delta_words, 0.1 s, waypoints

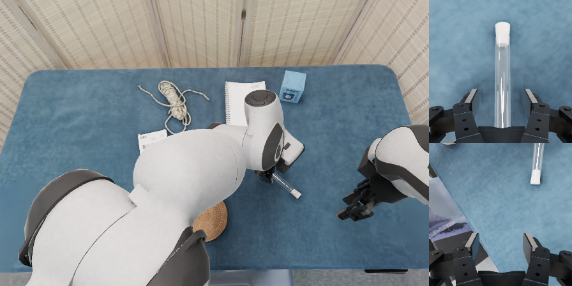R 319 700 133, -38 90 -20, 57 40 72, 50. L 182 837 265, 26 94 -24, -68 1 -73, 50. Camera 871, -1 92 40, 100 1 0

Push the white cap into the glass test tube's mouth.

R right 1 down 1 tipaway 0 open 1 L left 18 up 61 away 12 tipnear 1
